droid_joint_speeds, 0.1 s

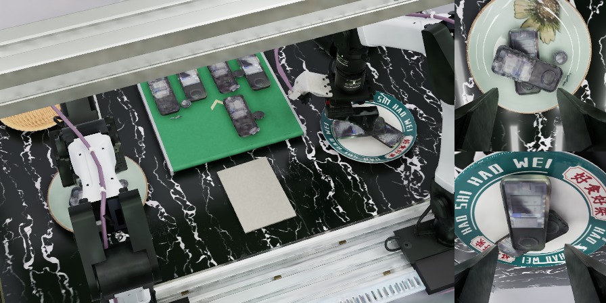R joints 15 104 72 -60 0 -60, 293 -258 65, -4 -2 -100, 97 -26 -3, 68. L joints -1 71 49 -34 -1 -1, 291 307 118, 56 1 -83, 0 -100 0, 64. Camera -522 323 1198, 57 -20 -80, -33 -94 0

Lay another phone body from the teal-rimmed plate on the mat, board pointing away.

[0.09, -0.02, -0.22, 0.22, 0.12, 0.10, 0.15, 0.00, 0.00, 0.00, 0.00, 0.00, 0.00, 0.26]
